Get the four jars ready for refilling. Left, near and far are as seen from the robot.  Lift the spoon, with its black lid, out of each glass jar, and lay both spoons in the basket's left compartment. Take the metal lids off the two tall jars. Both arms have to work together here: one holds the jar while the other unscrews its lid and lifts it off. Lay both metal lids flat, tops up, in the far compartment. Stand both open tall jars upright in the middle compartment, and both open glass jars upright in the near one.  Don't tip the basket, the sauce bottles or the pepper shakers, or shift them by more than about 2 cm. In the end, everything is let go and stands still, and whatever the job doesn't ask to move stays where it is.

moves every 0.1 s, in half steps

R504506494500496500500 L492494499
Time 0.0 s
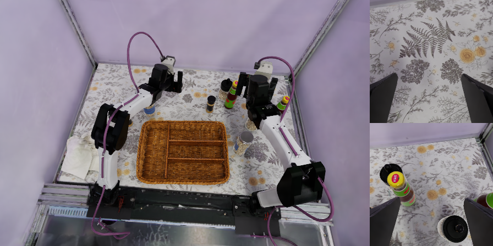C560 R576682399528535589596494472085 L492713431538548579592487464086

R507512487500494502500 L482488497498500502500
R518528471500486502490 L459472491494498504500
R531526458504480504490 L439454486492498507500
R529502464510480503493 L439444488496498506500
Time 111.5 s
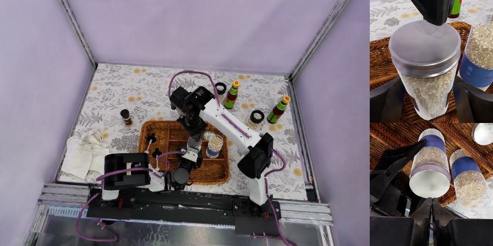C560 R514701346496600506581500558000 L516721348538500592592501462059

hold
hold
R502500498498520502520
R502500498498540504520
R502500498496574506537
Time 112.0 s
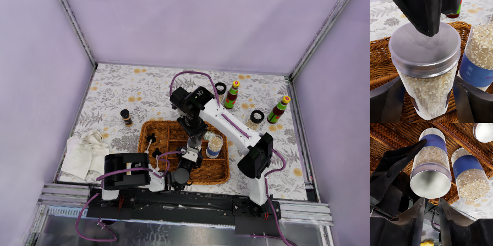C560 R514702346497600505585500552022 L516721348538500592592501462059

R500498498497600508522
R500492502497628510534
R500486506499644514521
R499478508501654516529
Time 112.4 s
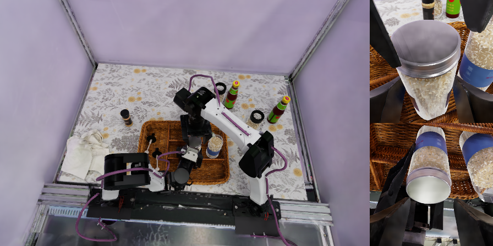C560 R515705345501600502600499501061 L516721348538500592592501462059

R496472506505658518517
R493468509505652518515
R493472509505644518505
R493476513503626516500
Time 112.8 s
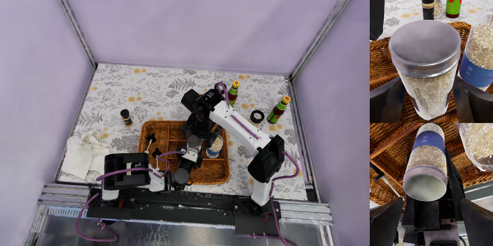C560 R515704344499600503579502439078 L516721348538500592592501462059

R495480514503612514500
R495482514503580512500
R499486512503552508500
R501488508500530506500
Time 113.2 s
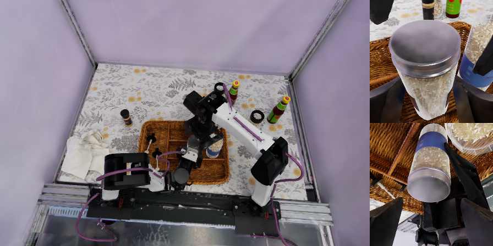C560 R514704345499600503553503415078 L516721348538500592592501462059

R502492506498518504500
R502496504496512500500
R504500502494510498500
R504506502494508498500
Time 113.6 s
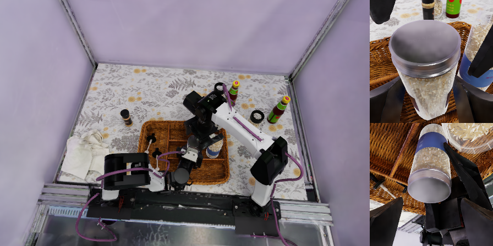C560 R514705345500600502550502413078 L516721348538500592592501462059

R502510504494508498500
R502504504496508500500
R502506504496508500500
R502510504496506502500
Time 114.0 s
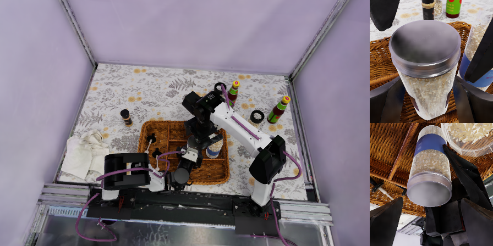C560 R513706345501600501549500413078 L516721348538500592592501462059

R502510502496506502500
R502514504496506500500
R502514504496506500500
R502510506496506502500
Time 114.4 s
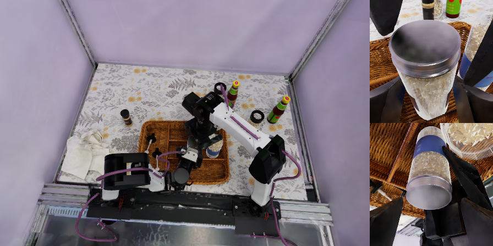C560 R514707345502600500549500413078 L516721348538500592592501462059

R502508504498506502500
R504506504498506502500
R504504504498506502500
R502502504498506502500
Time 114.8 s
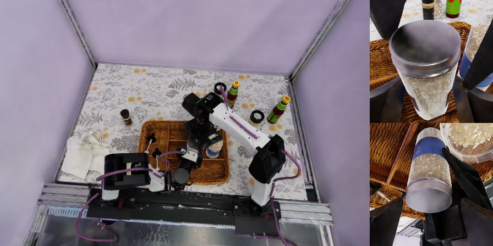C560 R514708345502600500549499413078 L516721348538500592592501462059

R502500504498506502500
hold
hold
hold
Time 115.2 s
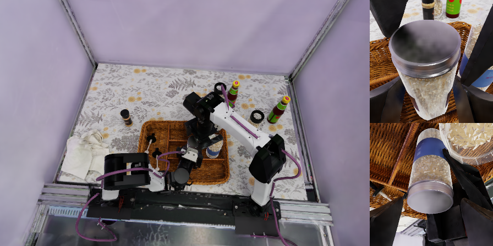C560 R514708346501600499547499412078 L516721348538500592592501462059

hold
hold
R500498500500504500490
R500498500500508500490
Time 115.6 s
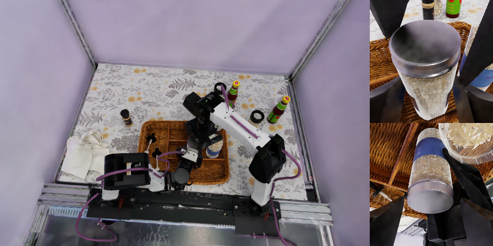C560 R514708346501600499547499411076 L516721348538500592592501462059

R500498500500506500460
R502500500500504500460
R502498498500502500460
R502498498500502500460
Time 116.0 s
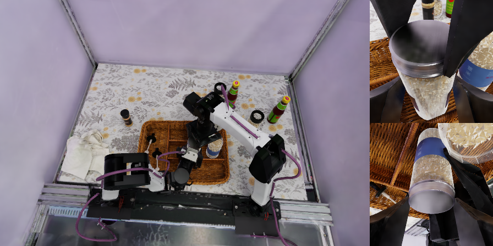C560 R514708346501600499544499410058 L516721348538500592592501462059

R502498498500502500460
R502498498500500500460
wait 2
R502498498500486500490
R502498498500470500490
R502498498500444500490
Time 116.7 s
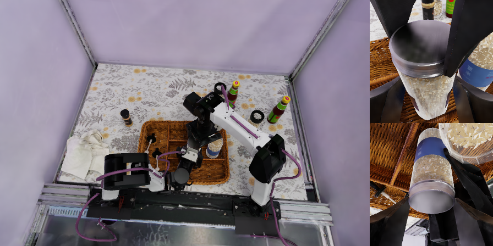C560 R514708346500600499547499412058 L516721348538500592592501462059

R502498498500420500490
R502498498500396498490
R500498498500380498490
R500498498500366498490
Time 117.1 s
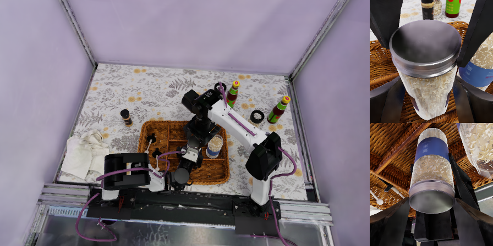C560 R514708346500600499577499436058 L516721348539501592592501461059

R500498496500356498490
R502498498500352498490
R502498498502350500490
R502498500502354498490
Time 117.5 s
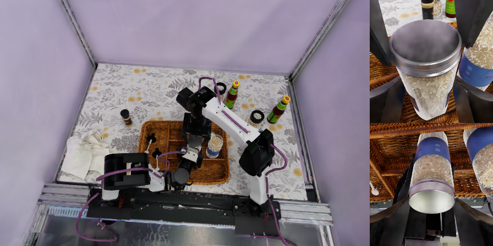C560 R514708346499600498600501493058 L516721348539501592592502461059

R502498500502360498490
R504498500502378498490
R504500500502392496490
R504494500500424496490
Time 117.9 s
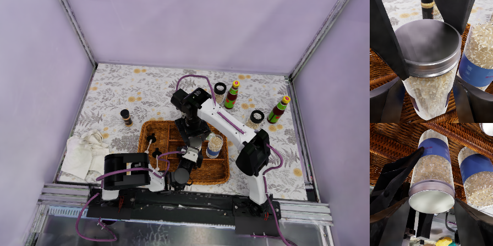C560 R514708346498600499590502544058 L516721348539501592592502461059

R504488500500448496490
R502476502504468498490
R502468504506480500490
R502464506512484501490
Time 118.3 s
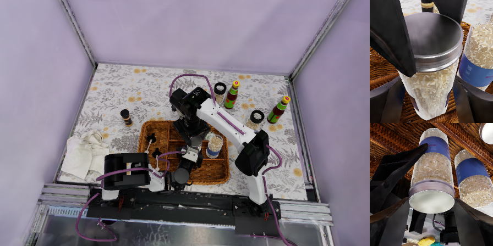C560 R514706346498600499584502555058 L516721348539501592592502461059

R503458508516486505490
R501466508514488505490
R499466508514488505490
R499470508512490505490
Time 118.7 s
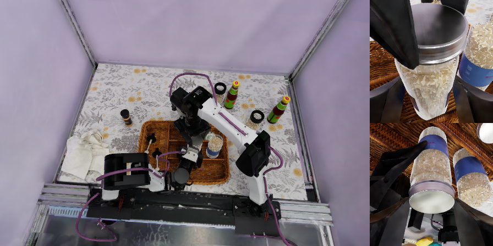C560 R514705346497600501583502556058 L516721348539501592592502461059

R496474506512490503490
R497476508512490503490
R496476506512490503490
R496476506510492503490
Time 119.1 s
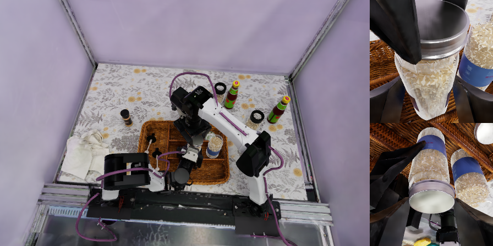C560 R515704347497600503582501557058 L516721348539501592592502461059

R494480504508494503490
R494488502506496502490
hold
R500504498
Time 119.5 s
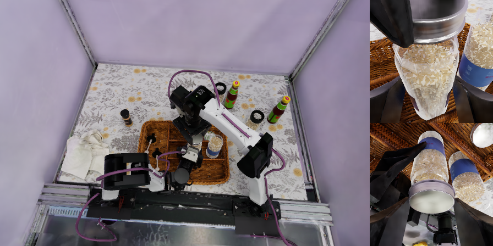C560 R514701347495600507580500560058 L516721348539501592592502461059

R500504500
R500504500
R500504500
R500504500
R500504500
R500504500
R500504500
R500504500
R500504500
R500504500
hold
R500504500
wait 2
R501498508502500502490
R499490514504500506490
R501478534511504509490
R498468548517508513490
R497468564521522514490 L500498500500500500518
R499478572521534512490 L500498500500500500518
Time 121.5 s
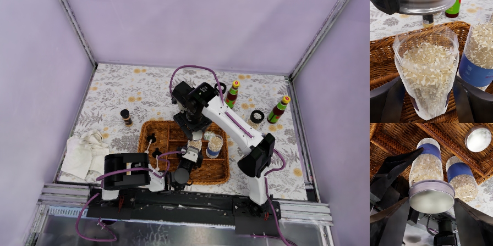C560 R514697351492599512583500556058 L516722348539501592592502461066

R497492574519544511490 L498500500500500500517
R495500575517552509490 L502492500
R492506577517554507490 L502484494498500494500
R492508579517558507490 L501478488496500494500
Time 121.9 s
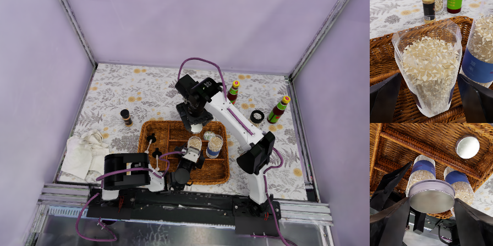C560 R514697360492598521593499537058 L515723348539503592592505461075

R494510577516558505490 L494464470492500497500
R496510577518558505490 L489450455486500497500
R499524568514550503490 L468446444482502501500
R500540560510544503490 L446458444478502506500
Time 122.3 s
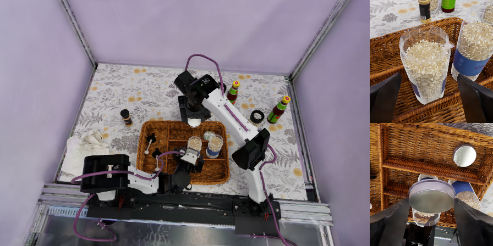C560 R513699367497596527599499515058 L514715341542508591591501458075

R499536546506532502490 L449482464483500509500
R501554536502522500490 L430506481483502513500
R502570528498514500490 L415522494483504519500
R502578524496510500490 L412520497483508517500
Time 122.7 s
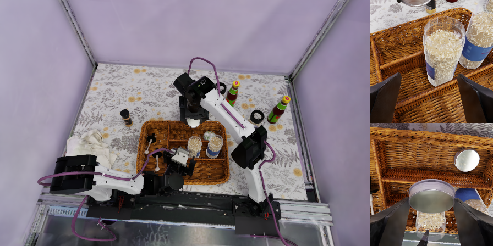C560 R513705369500596527600498506058 L505713338542516589590502457075

R502578524496508502490 L416500504483512511500
R496568526498508506490 L421496514481516509500
R494568523496506506490 L421504518481516513500
R493566517496504506490 L421506518481520517500
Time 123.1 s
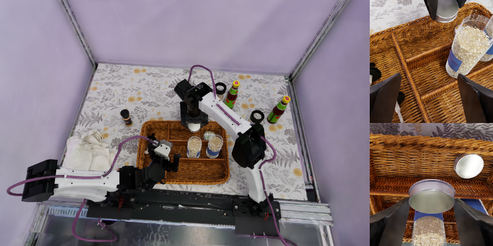C560 R514717370503597522600496504058 L490709340546523586588497453075

R493564515496504506490 L425508516482524521500
R493566511494504506490 L427510515484526525500
R493560509494504506490 L427510515482528525500
R495558508494504506490 L431510511480532526500
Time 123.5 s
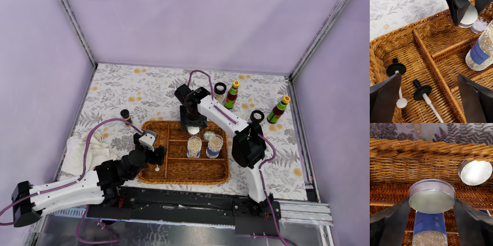C560 R514724369502598520600497504058 L475708346547533582587498451075

R496556506496504506490 L439502511480532524500
R496556504496504504490 L447484510481536519500
R496554504496504504490 L457466509485540513500
R494546506496504506490 L463460509487542509500
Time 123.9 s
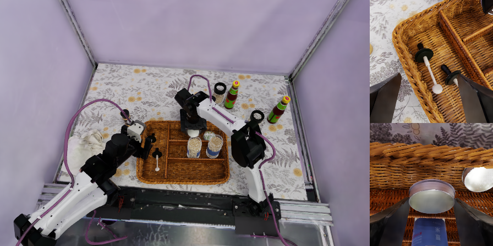C560 R514730369502598519600497504058 L460710351545548575586500449075

R494538506496504504490 L486466499492540507500
R496538504496504504490 L500470496494540504500
R498536502496504504490 L506470498496538504500
R500536500496504504490 L496462506500532502500
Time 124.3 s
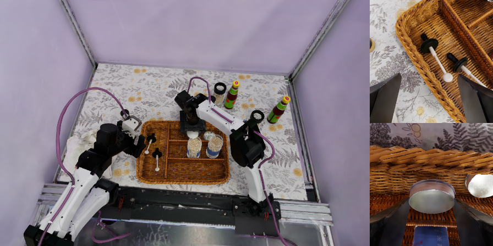C560 R513734368502598518600498504058 L456710351550557565580498440075

R498532500496504502490 L491458515504524502500
R496528504 L497462510506524500500
R496526504 L501464508508522499500
R498524502 L505464510510518497500
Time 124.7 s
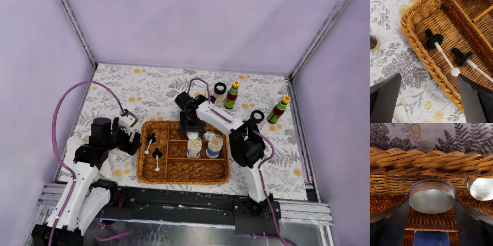C560 R513735368501598518600498503058 L452709352552560561578498437075

R500530500 L505462512510516499500
R500532498494502502490 L503462514510516499500
R500536498494502502490 L499460518508514499500
R498534498494502502490 L499462518510514499500
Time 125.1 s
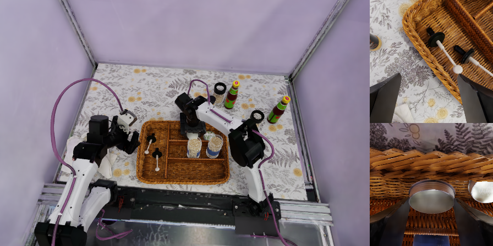C560 R513737368501598518600498503058 L451708353553562559576498435075

R498530498 L505464514510512497500
R498524500 L509466509512512497500
R500520500 L511464509512510495500
R500520500 L511464511512510495500
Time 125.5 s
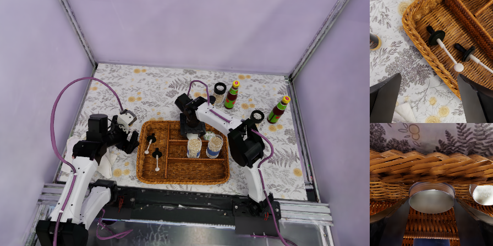C560 R513738368501598517600498503058 L450709353553563557575497433075

R500520500 L509462511514508495500
R500518500 L509462513514508495500
R502512502 L509468511512506497500
R502504502 L507480510508506497500
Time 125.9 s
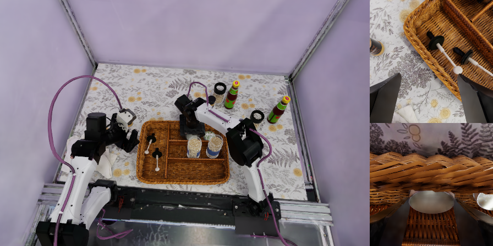C560 R513741367501599515600499503058 L451705354556560558573499431075

R502498502 L504490506506504498500
R502496502 L502496504
L500498504
hold
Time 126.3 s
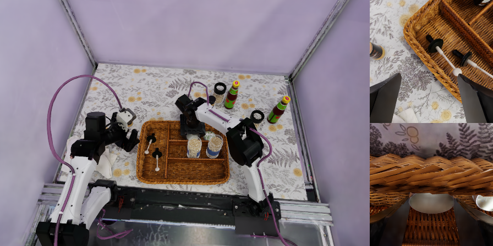C560 R513741368500599515600499502058 L452704354557558558571499430075

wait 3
L498504500
L498504498
L498504500
L500504498
L500504498
L500504498
L500504498
L500504498
L500504498
L500504498
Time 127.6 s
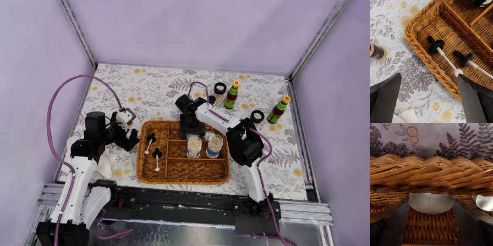C560 R513741368500599515600499502058 L452703355557557559572500430075

R500498500500500500514 L500504498
R500498500500500500512 L500504498
R500498500500500500511 L500504498
L498504500
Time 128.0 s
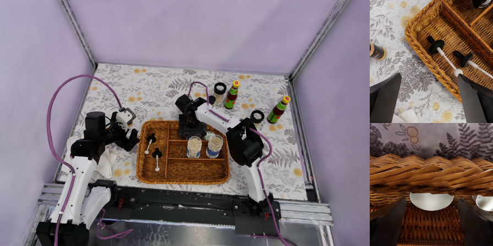C560 R513741368500599515600499502069 L452703355557557559572500430075

L498504500
L498504500
R498488502504500500500
R498478502506500502500
R500452506512502501500
R503426510518504501500
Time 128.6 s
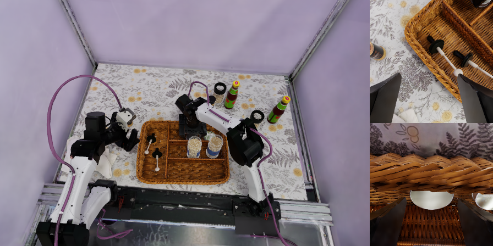C560 R513739368500599516600500502069 L452704355557557559572500430075

R516404527526512500500
R527392546532520498500
R541398571534532495500
R557408588534542495500
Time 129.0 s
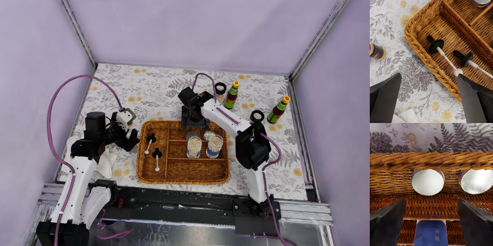C560 R516726373501596527600501493069 L452704355557558558572500430075

R565426591531546492500
R566436583529546490500
R551448566525536488500
R547456565525534486500
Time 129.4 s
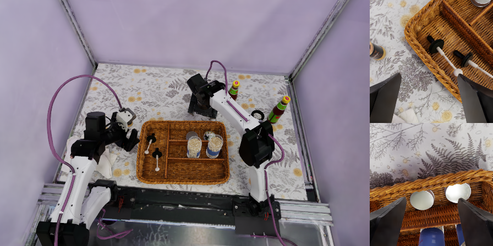C560 R524715385509592539596502473069 L452704355557558558572500430075

R547466569525536484500
R540480557521530484500
R543488563523532480500
R547492565526534478500
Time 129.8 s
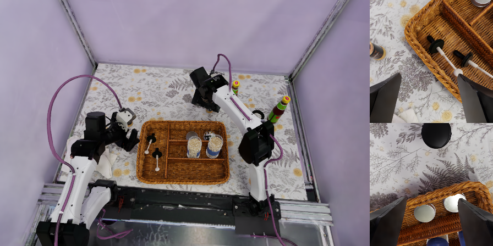C560 R529710393518587546592502460069 L452704355557558558572500430075

R544488575534534473500
R544486581540536471500
R540486583544534467500
R535486588548534466500
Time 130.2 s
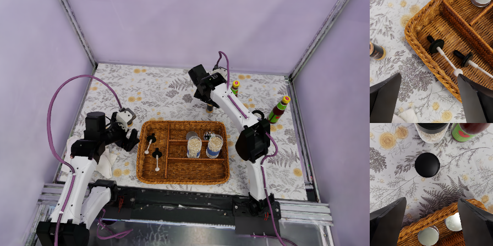C560 R535708401534577554585499448069 L452704355557558558572500430075

R528488586549532464500
R524486584551530462500
R518486583551530460504
R514484581551530460500
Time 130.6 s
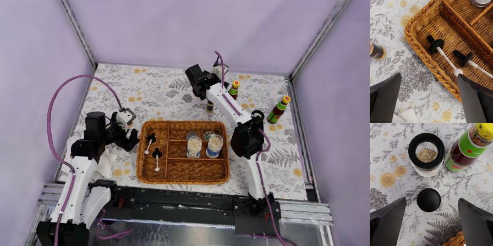C560 R539708410550562560578497438070 L452704355557558558572500430075

R512484575547526462500
R511488567540522465500
R509488545530516474500
R513486539523510480500
